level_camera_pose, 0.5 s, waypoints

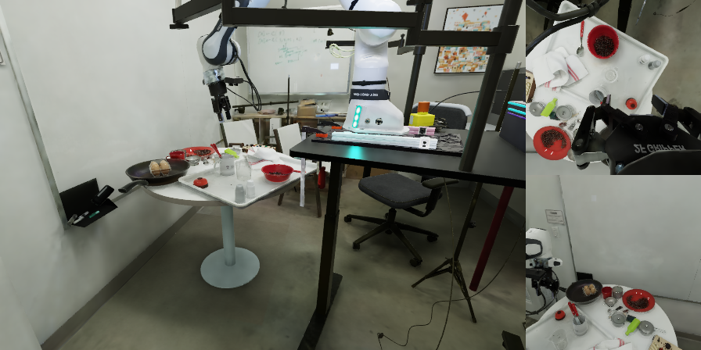R -167 168 1150, 20 98 -5, -23 0 -97, 84. Camera 473, 0 35 94, 100 1 0
R458542537520598495477500403084

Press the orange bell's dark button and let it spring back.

R457541538520598495476500403084
